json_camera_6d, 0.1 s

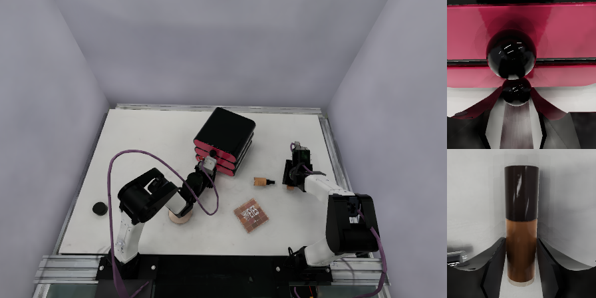R 290 133 1009, 12 -1 99, 98 15 -12, 32. L -48 90 1023, 43 -59 68, 89 39 -22, 28. Camera 938, 3 -55 -84
{"right": {"position": [0.290, 0.133, 1.009], "rotation": [0.152, -0.988, -0.027, 0.981, 0.154, -0.115], "gripper": 0.032}, "left": {"position": [-0.048, 0.090, 1.023], "rotation": [0.137, -0.703, -0.698, 0.893, 0.392, -0.220], "gripper": 0.028}}

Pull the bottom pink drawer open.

{"right": {"position": [0.262, 0.132, 0.972], "rotation": [-0.098, -0.992, -0.085, 0.994, -0.094, -0.054], "gripper": 0.000}, "left": {"position": [-0.064, 0.115, 1.006], "rotation": [0.145, -0.719, -0.680, 0.894, 0.390, -0.221], "gripper": 0.000}}
